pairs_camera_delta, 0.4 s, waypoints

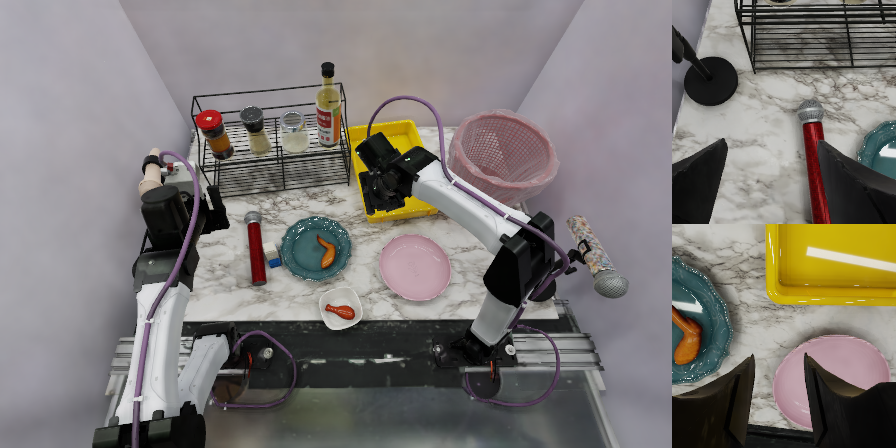R 111 -43 824, -8 7 99, 98 -20 9, 43. L -303 -35 736, -12 -56 82, 99 -12 7, 72. Camera 852, 0 -49 -87

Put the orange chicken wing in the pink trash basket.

R: position x=-108 y=+72 z=+42 rotation rx=-4.1 ry=-2.1 rz=-5.8 | L: position x=+0 y=+0 z=+0 rotation rx=-0.1 ry=+0.0 rz=+0.0 grip=+1
